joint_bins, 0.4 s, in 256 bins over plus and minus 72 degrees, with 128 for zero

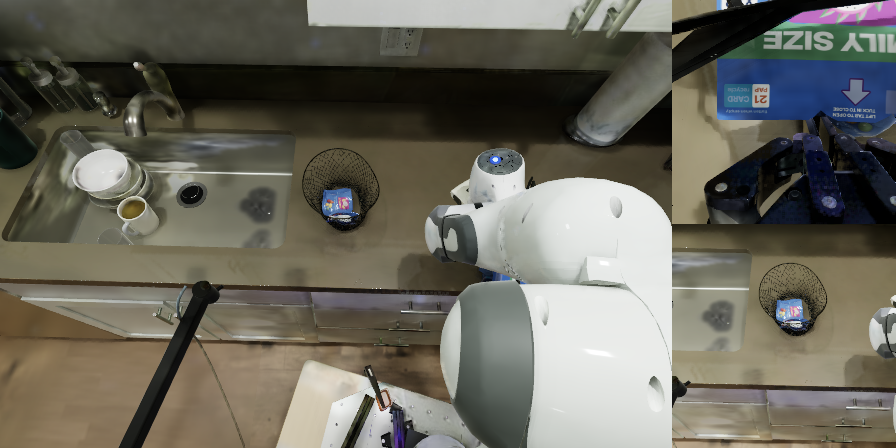R joints 60 12 -54 -142 -10 149 -75, 475 -5 14, 2 -27 -96, -100 -1 -2, 10. Camera 41 236 813, 45 14 -88, 29 -96 0

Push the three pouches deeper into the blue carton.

128 128 128 128 128 128 128 28
